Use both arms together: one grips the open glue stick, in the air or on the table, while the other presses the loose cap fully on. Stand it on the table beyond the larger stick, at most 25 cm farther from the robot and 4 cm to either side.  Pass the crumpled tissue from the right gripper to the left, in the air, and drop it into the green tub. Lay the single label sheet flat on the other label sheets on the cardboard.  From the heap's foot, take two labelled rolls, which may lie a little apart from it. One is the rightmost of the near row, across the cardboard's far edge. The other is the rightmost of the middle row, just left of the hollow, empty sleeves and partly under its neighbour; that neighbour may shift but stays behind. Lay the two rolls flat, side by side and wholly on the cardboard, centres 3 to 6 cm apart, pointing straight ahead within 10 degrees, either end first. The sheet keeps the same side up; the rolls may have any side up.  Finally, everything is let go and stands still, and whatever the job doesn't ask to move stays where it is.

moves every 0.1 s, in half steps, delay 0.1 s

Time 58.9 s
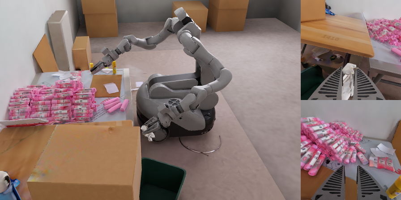C535 R386749709426555462454499589036e505734795 L493766556416552483473488596033e624705623 E500539

R460506483500506500500e483498456 L515524437492490495490
R464512484500506498500 L515524437492490495490
R462512484502506498500 L516526433492488495490
R461506486 L515524437492490495490
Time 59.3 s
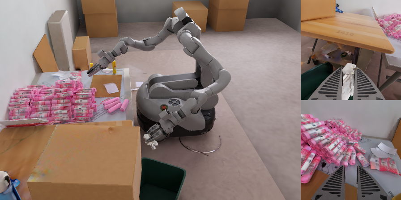C535 R379753706426557465457499590036e501733788 L497772544420554475466494594033e621706621 E500539

R463502486500506500495 L513522441494490495490
R467502488500506500495 L512518447494492495490
R473502489 L509514455494492497490
R479500494 L506510462494494497490
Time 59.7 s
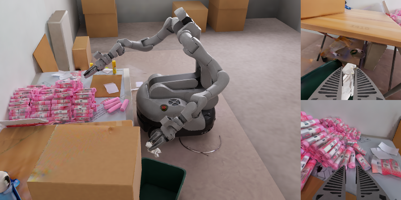C535 R372755704425558468460498592031e498731782 L500778533424557468460499592033e618707618 E500539

R483500494500502500500 L503508470496496498490
R484498496 L501504474
R488498497 L500502478496496500490
R490498497 L500502484
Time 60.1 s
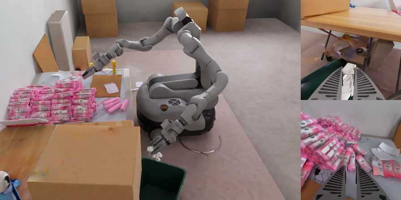C535 R370756703425559469460499592031e496730780 L502781528426558465457501590033e616707616 E500539

R492498497 L499500488
R492496497 L499500488
R492496497500502502500 L497498490498498500490
R492496497 L497500490
